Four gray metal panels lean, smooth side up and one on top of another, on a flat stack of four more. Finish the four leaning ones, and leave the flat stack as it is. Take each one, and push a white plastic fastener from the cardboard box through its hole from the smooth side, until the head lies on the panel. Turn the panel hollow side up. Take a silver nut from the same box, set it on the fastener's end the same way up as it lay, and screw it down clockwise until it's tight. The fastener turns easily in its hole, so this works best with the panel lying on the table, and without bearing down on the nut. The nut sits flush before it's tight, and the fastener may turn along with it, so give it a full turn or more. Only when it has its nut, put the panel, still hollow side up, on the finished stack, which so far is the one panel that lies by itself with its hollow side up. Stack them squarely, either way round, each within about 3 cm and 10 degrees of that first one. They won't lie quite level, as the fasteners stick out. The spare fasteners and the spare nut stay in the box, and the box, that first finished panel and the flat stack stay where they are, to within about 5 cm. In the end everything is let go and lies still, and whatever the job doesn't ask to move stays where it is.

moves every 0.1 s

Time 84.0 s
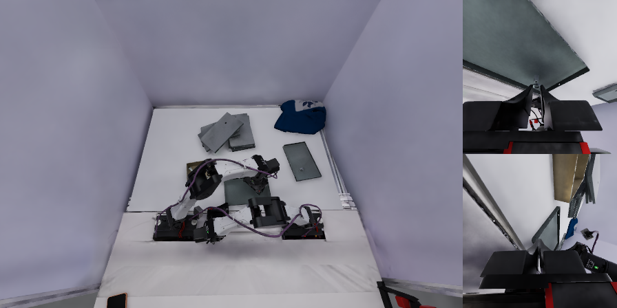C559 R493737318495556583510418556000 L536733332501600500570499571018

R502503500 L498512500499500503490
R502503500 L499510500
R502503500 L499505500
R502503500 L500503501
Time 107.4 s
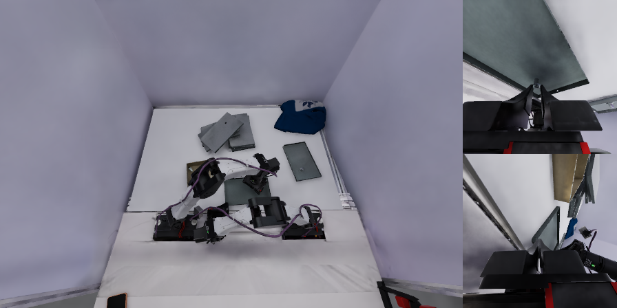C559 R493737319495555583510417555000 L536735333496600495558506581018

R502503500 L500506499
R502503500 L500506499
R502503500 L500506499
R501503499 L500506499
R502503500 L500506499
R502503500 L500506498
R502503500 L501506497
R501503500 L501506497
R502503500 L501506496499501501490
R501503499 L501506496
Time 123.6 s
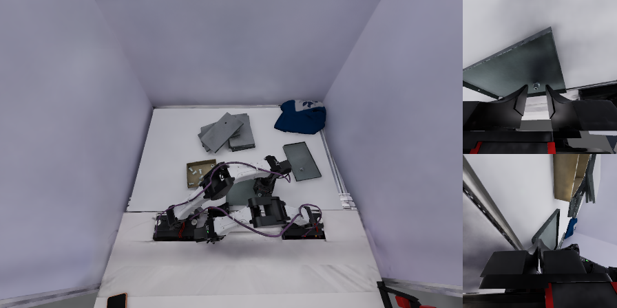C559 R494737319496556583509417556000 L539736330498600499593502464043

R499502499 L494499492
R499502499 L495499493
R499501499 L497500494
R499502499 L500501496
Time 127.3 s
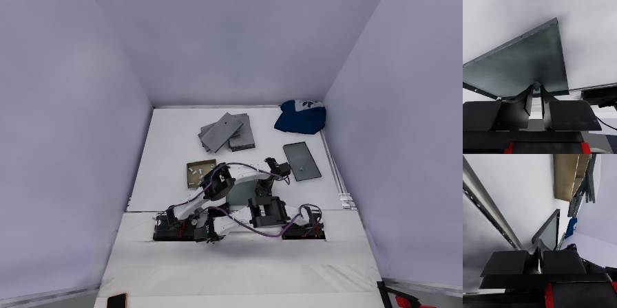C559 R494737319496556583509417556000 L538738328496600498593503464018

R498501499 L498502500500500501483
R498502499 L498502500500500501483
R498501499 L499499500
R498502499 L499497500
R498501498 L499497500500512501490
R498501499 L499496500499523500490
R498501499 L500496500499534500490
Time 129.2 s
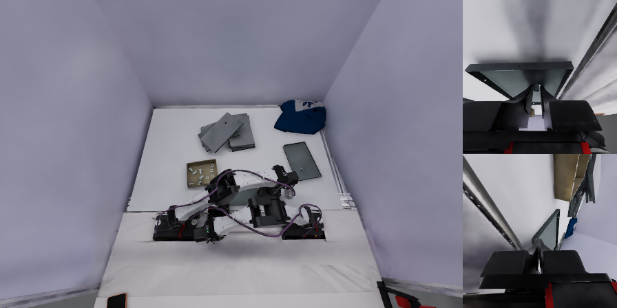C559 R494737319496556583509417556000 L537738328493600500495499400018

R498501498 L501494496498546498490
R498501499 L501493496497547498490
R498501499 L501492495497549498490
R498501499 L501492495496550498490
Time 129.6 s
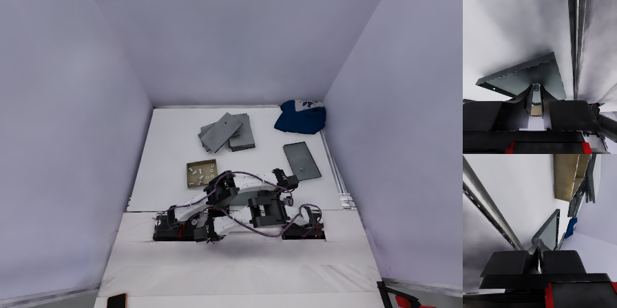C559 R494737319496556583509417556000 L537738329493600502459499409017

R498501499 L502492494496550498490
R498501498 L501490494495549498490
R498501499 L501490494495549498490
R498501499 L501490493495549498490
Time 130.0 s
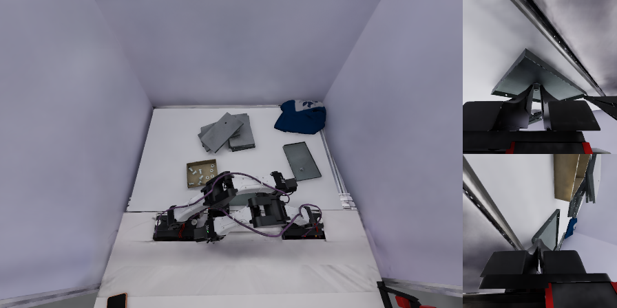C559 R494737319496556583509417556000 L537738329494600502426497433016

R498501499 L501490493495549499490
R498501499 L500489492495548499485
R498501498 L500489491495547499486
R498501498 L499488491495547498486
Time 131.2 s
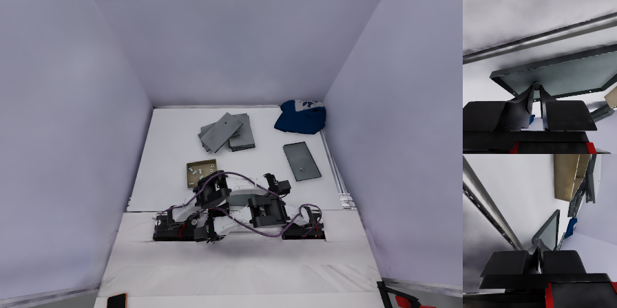C559 R494737319497556583509417556000 L538738329495600503402494518014

R498501498 L500500500500500500490
R498501498
R498501499
R498501498
R498501499
R498501499
R498501499
R498501499
R498501499
R498501499
R498501499
R498501499 L500499500500500500531
R498501499 L500499500500500500531
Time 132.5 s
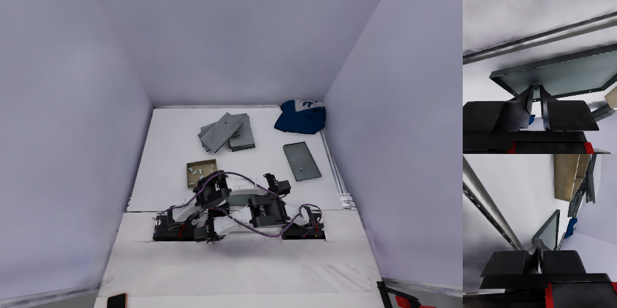C559 R494737319497556583509417556000 L537738329493600504402492518028

R498501499 L500492499498500498528
R498501499 L509486496495501492500
R498501499 L511487496496480491500
R498501499 L511487496497460491500
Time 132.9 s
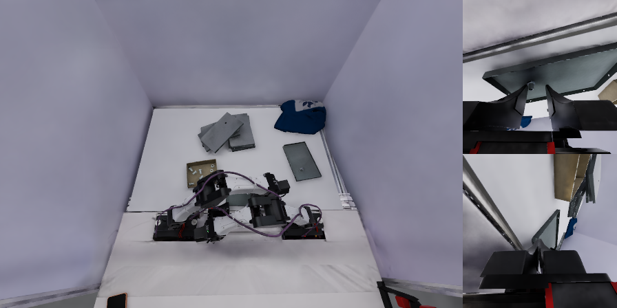C559 R494737319497556583509417556000 L535737329492600502401492511043

R498501499 L510487497499441492500
R498501499 L510489499500431494500
R498501499 L503497499499426498500
R498501499 L495501497498424501500
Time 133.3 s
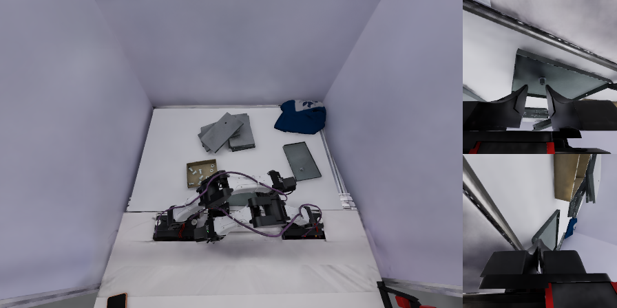C559 R494737319497556583509417556000 L541735329500600501411501454043

R498501499 L492500498498422502500
R498501499 L492496498498422502500
R498501499 L493495500499421501500
R498501499 L493495502499421501500
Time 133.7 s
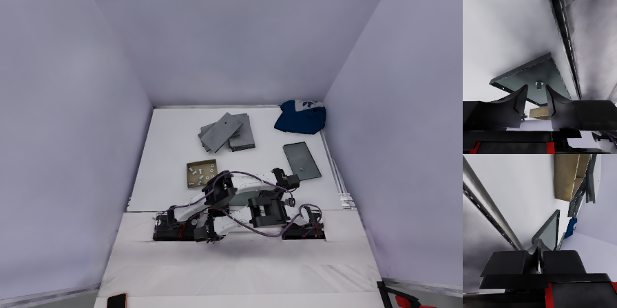C559 R494737319497556583509417556000 L540735328500600500462500407043

R498501499 L493496501499421502500
R498501499 L496496500499421501500
R498501499 L497496500499421501500
R498501499 L498496500500421501500
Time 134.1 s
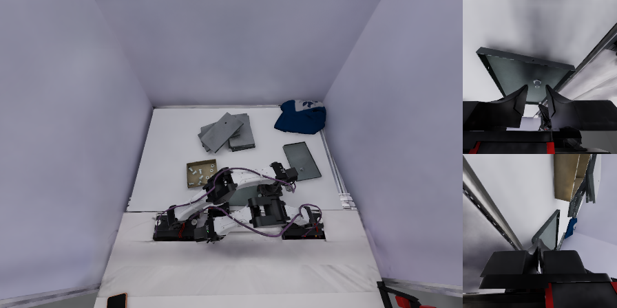C559 R494737319497556583509417556000 L539735328499600499533500406043

R498501499 L500496501500421501500
R498501499 L500496501500421501500
R498501499 L500496501500442500500
R498501499 L501492503501463499500
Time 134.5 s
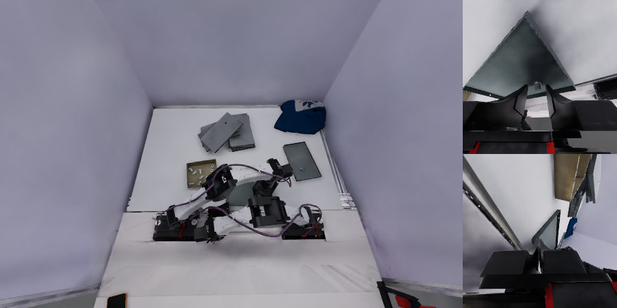C559 R494737319497556583509417556000 L537738327494600496583503445043

R498501499 L506488505503480496500
R498501499 L507491507504489496500
R498501499 L506491507504493496500
R498501499 L506491507504495495500
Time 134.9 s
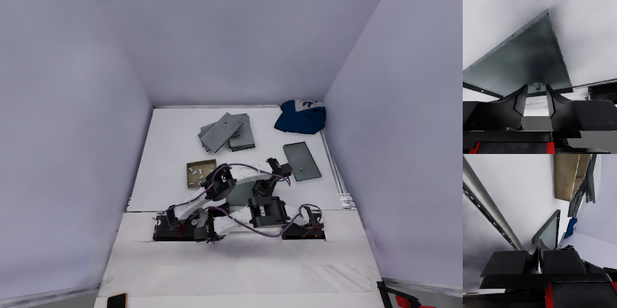C559 R494737319497556583509417556000 L537738327493600495588504453043

R498501499 L506491508504496495500
R498501499 L507491508504496495500
R498501499 L507491508504497495500
R498501499 L507491508504497495500
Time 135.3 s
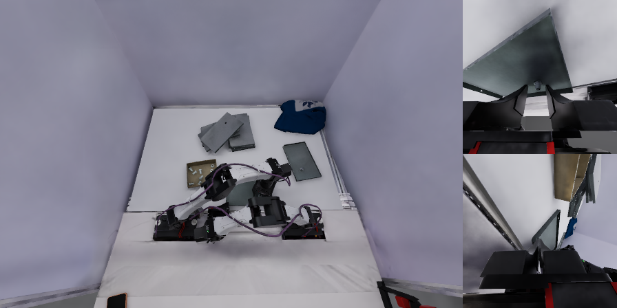C559 R494737319497556583509417556000 L537738327494600496589503455043

R498501499 L507491507504498496500
R498501499 L506491507504498496500
R498501499 L502492505503499498500
R498501499 L499492503
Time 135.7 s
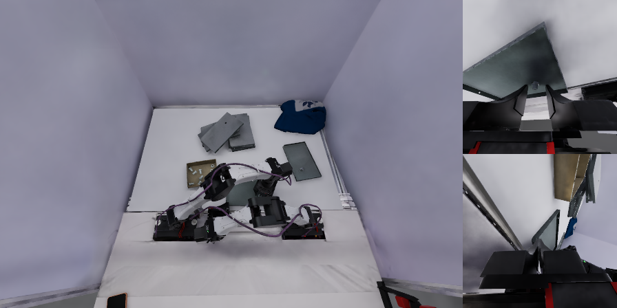C559 R494737319497556583509417556000 L539737328499600499590501457043

R498501499 L497495501
R498501499 L496499500
R498501499 L496501499
R498501499 L496501499
R498501499 L496501499
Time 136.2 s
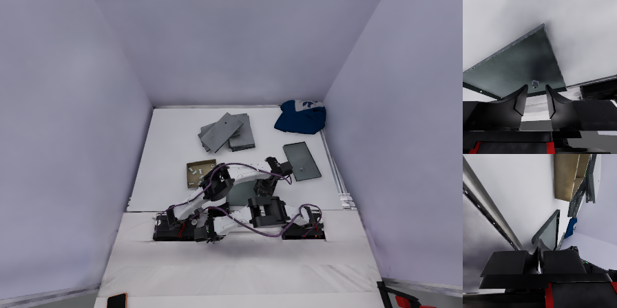C559 R494737319497556583509417556000 L539735329499600500590501457043

R498501499 L498501499
R498501499 L498501500
R498501499
R498501499
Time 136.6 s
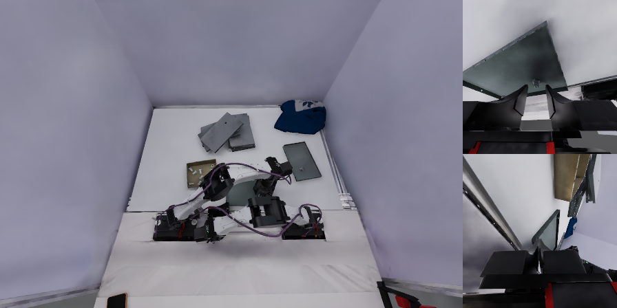C559 R494737319497556583509417556000 L539735329498600499590501457043

R498501499
R498501499
R498501499
R498501499 L500503498499501501500
R498501499 L499506496
R498501499 L498506496
R498501499 L498509496499501502490
R498501499 L498512496498501503491
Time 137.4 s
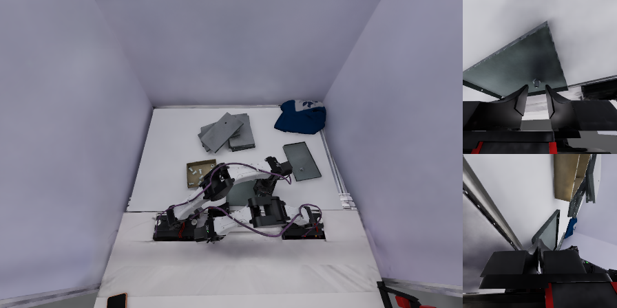C559 R494737319497556583509417556000 L539735329498600499590501457038

R498501499 L498515496498501504493
R498501499 L498515496498501503500
R498501499 L498514496498501503500
R498501499 L498513496498501503500
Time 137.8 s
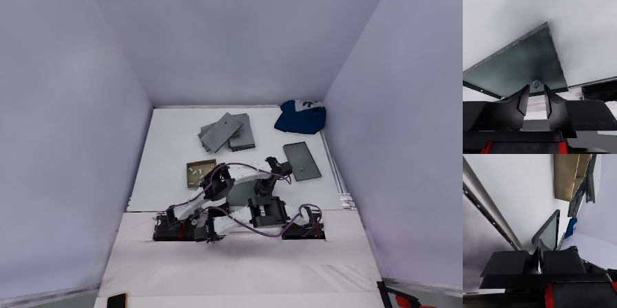C559 R494737319497556583509417556000 L539736329498600499590502457035

R498501499 L498512496498501503500
R498501499 L498512496498501503500
R498501499 L498512496498501503500
R498501499 L499510496
R498501499 L500506497
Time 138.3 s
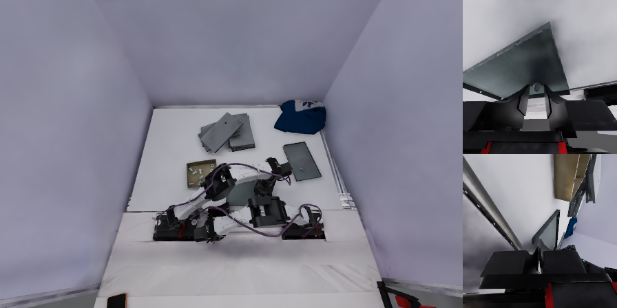C559 R494737319497556583509417556000 L538738328496600498590503457035

R498501499 L500504498
R498501499 L500504499
R498501499 L500504499
R498501499 L500504499
R498501499 L499504499
R498501499 L499504500
R498501499 L499504500
R498501499 L498503499
R498501499 L498503499
R498501499 L498503499500500501465
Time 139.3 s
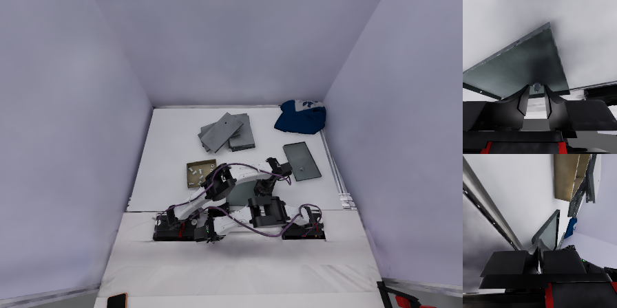C559 R494737319497556583509417556000 L539738328496600498590502457029

R498501499 L498502499500500501465
R498501499 L496502501501500501478
R498501499 L497502500500500501483
R498501499 L497502500500500501483
R498501499 L498502500500500501483
R498501499 L498498500
R498500499 L498496500
R498501499 L498495500500511501490
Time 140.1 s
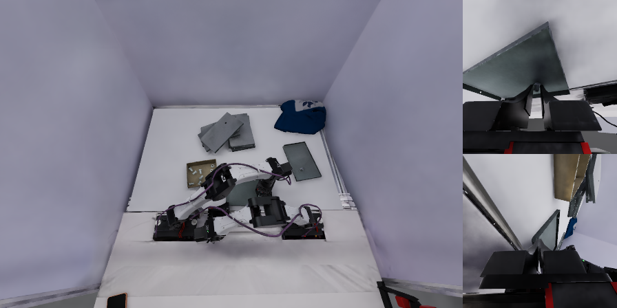C559 R494737319497556583509417556000 L538738328496600497590502456018

R498501499 L500495500500522500490
R498501499 L500494500500532500490
R498500499 L500493500500538499490
R498500499 L500493499500541499490
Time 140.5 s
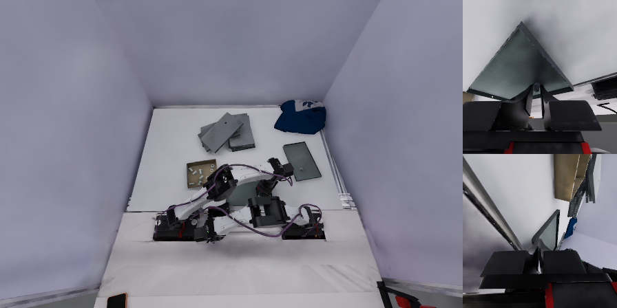C559 R494737319497556583509417556000 L538738328495600496576501435018

R498501499 L500493499500543499490
R498501499 L500492499500544499490
R498500499 L500491499500544499490
R498501499 L500491499500544499490
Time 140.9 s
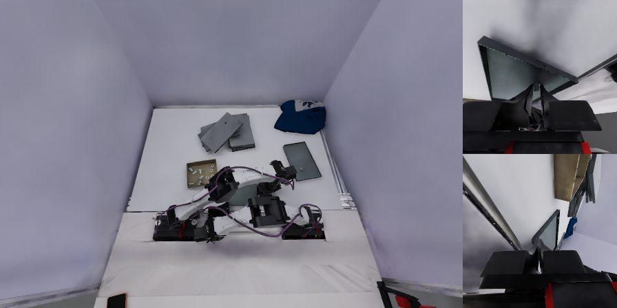C559 R494737319497556583509417556000 L539738328495600497546499411018

R498500499 L500491499500544499490
R498501499 L500490499500544499490
R498501499 L500490499500544499490
R498500499 L500492499500544499490
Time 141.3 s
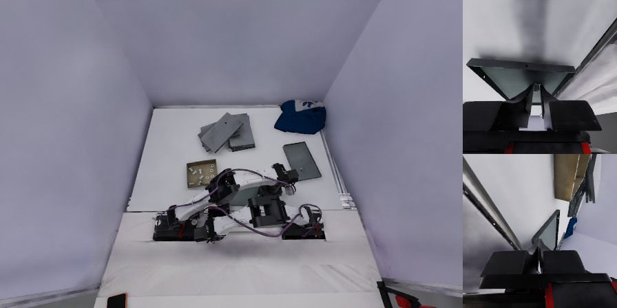C559 R494737319497556583509417556000 L539738328495600497509497400018

R498500499 L500492498500544499490
R498501499 L500492498500544499490
R498501499 L499489498499544498490
R498500499 L500488498499544498490
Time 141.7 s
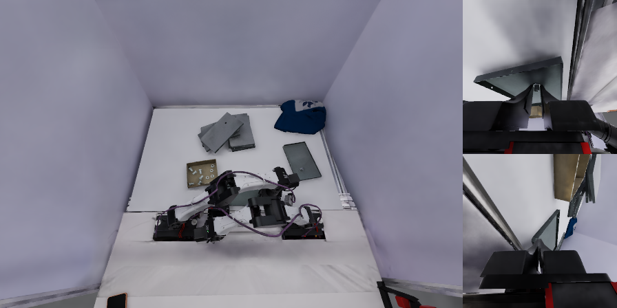C559 R494737319497556583509417556000 L538738328494600498470497405018

R498500499 L500487499499544498490
R498500499 L500485498499544498490
R498500499 L499484498499544498490
R498501499 L499483498498544497490
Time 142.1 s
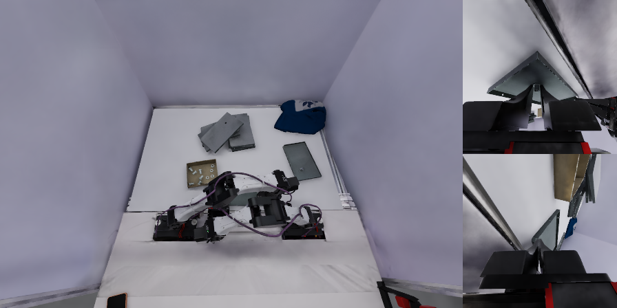C559 R494737319497556583509417556000 L538738328493600499436495423018

R498500499 L499482498498544497490
R498501499 L499483497498544497490
R498501499 L499483497498544498490
R498500499 L499482497498544498490
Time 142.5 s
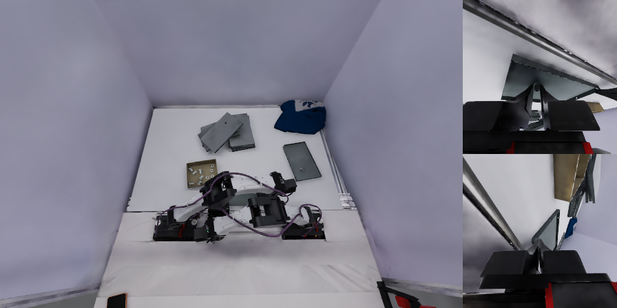C559 R494737319497555583509417556000 L538738328494600499412494453016

R498500499 L499482497498544498490
R498500499 L499482497498544498490
R498500499 L499481496498545497490
R498500498 L499481496498545497490
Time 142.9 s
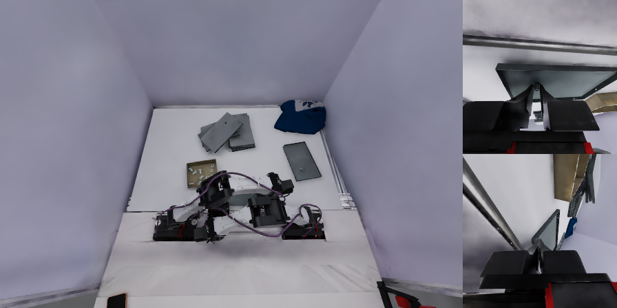C559 R494737319496555583509417556000 L538738328494600499401494490016

R498500499 L499480496498545497490
R499501499 L499480496498533498490
R499500499 L499481497498522498490
R499500498 L499481496498513498490
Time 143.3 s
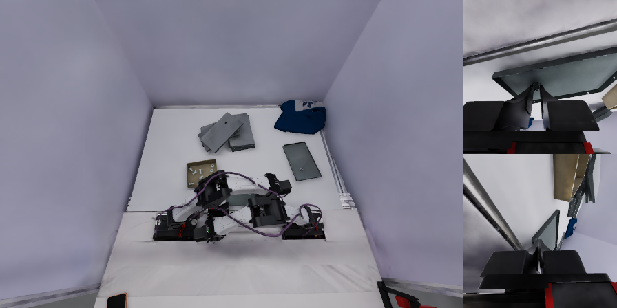C559 R494737319496555583509417555000 L538738328493600500402493517016

R499500499 L499481496498510497490
L500500500500500500490
L500500500500500500490
R499500498
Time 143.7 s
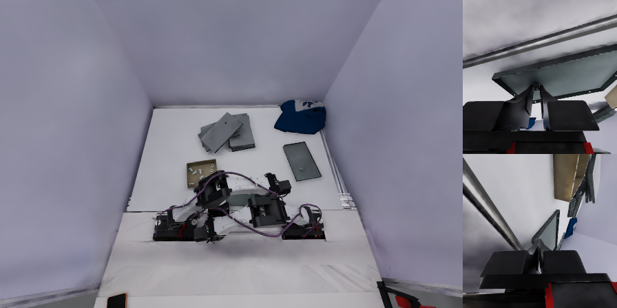C559 R494737319496555583509417555000 L538738328493600500402493520016

R499500499
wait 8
L500499500500499500529
L500498500500499500529
L500492499500499497526
L508488497499500490500
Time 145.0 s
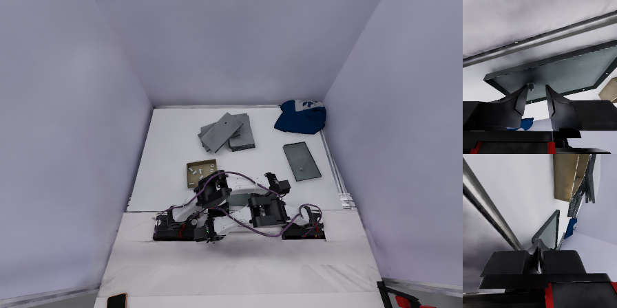C559 R494737319496555583509417555000 L535737328488599501402489519043

L510488497500480489500
L510489497501461490500
L512488498501444491500
L512488498502435493500
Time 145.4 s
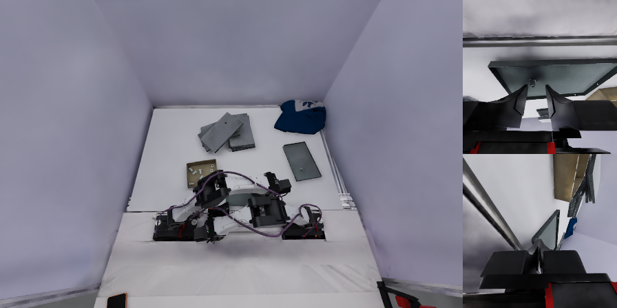C559 R494737319496555583509417555000 L536736329495600501401495487043

L509493497501430495500
L502497495499427497500
L499497494499426498500
L499495495499426498500
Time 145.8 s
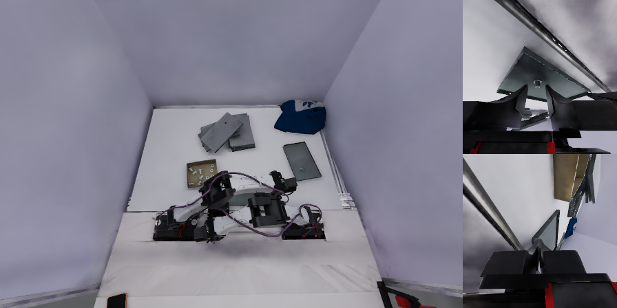C559 R494737319496555583509417555000 L538736328497600501429498430043

L501493496499425498500
L501494498499425498500
L502495498499444498500
L504495497499464498500
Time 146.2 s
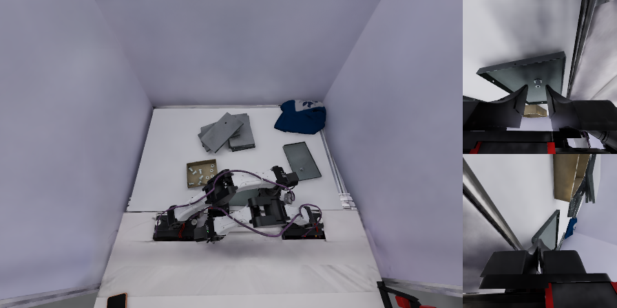C559 R494737319496555583509417555000 L537736329496600500482500402043

L506497495500481498500
L507498497500490497500
L507498498500494497500
L507497498500497497500
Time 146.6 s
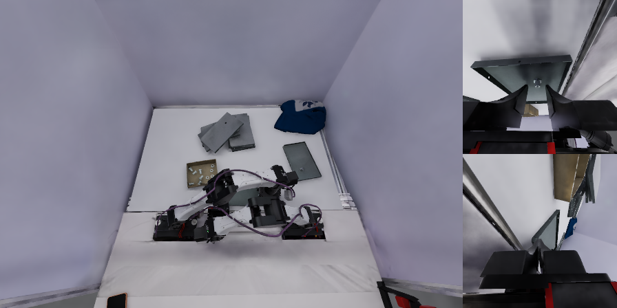C559 R494737319496555583509417555000 L537736328495600500493500400043

L507497499500498497500
L507497499500498496500
L507497499500498496500
L507497499500499496500
